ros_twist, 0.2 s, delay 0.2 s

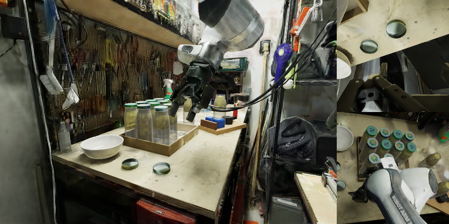R 499 70 155, 25 46 -85, -88 48 1, 78. Camera 311 492 262, 46 -87 -19, -88 -47 -1

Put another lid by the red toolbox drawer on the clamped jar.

twist: {linear: {x: 0.022, y: 0.043, z: -0.102}, angular: {x: 0.06, y: -0.04, z: -0.02}}
gripper: {position: 0.078}
